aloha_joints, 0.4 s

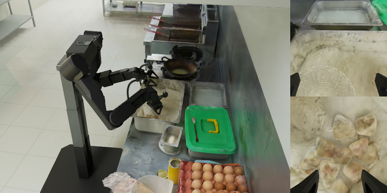R joints -42 20 58 -90 -43 -19 83, 462 -50 143, 22 16 -96, 58 -81 -1, 56. L joints -2 -6 1 113 6 0 -42, 440 229 202, 93 -2 -37, -3 -100 -2, 99. Camera 549 -1548 1284, -9 82 -56, 99 11 0
[-0.043, -0.108, 0.018, 1.966, 0.097, -0.008, -0.734, 0.99, -0.733, 0.342, 1.021, -1.572, -0.747, -0.327, 1.441, 0.56]

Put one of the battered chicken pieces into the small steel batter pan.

[-0.043, -0.108, 0.018, 1.966, 0.097, -0.008, -0.734, 0.99, -0.783, 0.344, 1.049, -1.470, -0.811, -0.091, 1.387, 0.56]
